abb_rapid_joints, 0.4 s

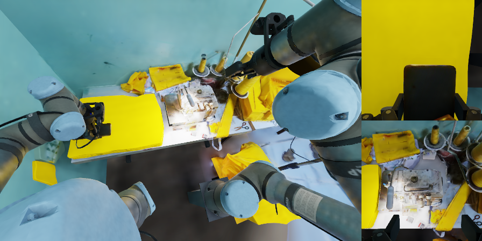R joints -72 -55 -111 -78 83 16, 378 -308 429, 47 0 -88, -1 -100 0, 88. L joints -65 -85 -129 -57 87 114, 412 275 120, 0 -8 -100, -100 -1 0, 70. Camera 69 4 740, 46 -19 -86, -22 -97 10
T_ROB_R: MoveAbsJ [-72.5,-55.1,-110.8,-78.4,83.0,16.0], vmax, fine, tool0;
T_ROB_R: g_MoveTo 87.6;
T_ROB_L: MoveAbsJ [-65.1,-84.9,-128.6,-57.0,86.6,113.9], vmax, fine, tool0;
T_ROB_L: g_MoveTo 69.9;

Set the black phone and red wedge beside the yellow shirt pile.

T_ROB_L: MoveAbsJ [-61.9,-84.5,-131.0,-55.5,86.9,117.6], vmax, fine, tool0;
T_ROB_L: g_MoveTo 50.2;
